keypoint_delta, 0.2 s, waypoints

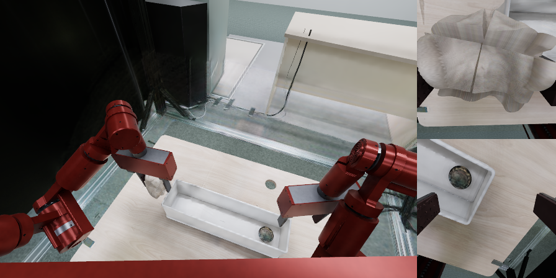R 249 557 193, 0 100 0, 100 0 9, 93. L -163 575 308, 7 100 -2, 95 -7 -29, 73. Base. Camera 727, 0 75 66, 100 0 0

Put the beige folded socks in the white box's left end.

R500500500495500500504500501 L575499487510492493522504496 B500500499
